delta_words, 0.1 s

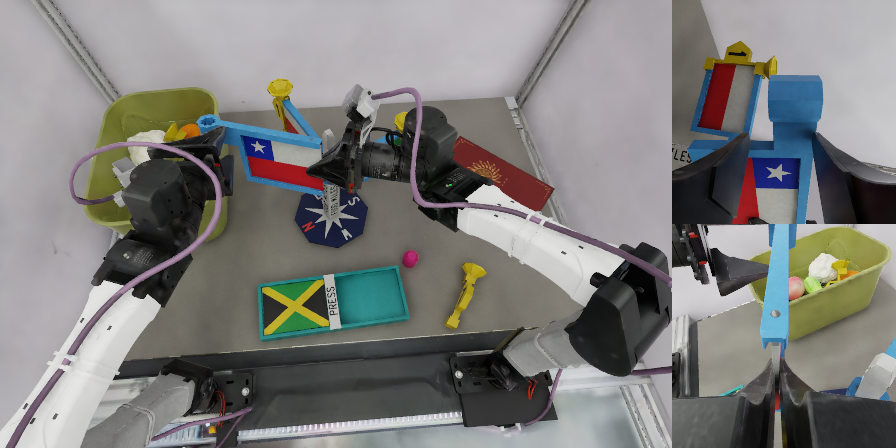R -42 502 363, -97 7 23, 24 20 95, 4. L -199 478 388, -7 23 97, 0 -97 24, 56. Camera 816, -1 89 45, 100 1 0

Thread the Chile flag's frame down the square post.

R left 1 up 2 near 6 ccw 2 close 4 L right 2 up 11 away 2 tipaway 2 cw 1 open 1
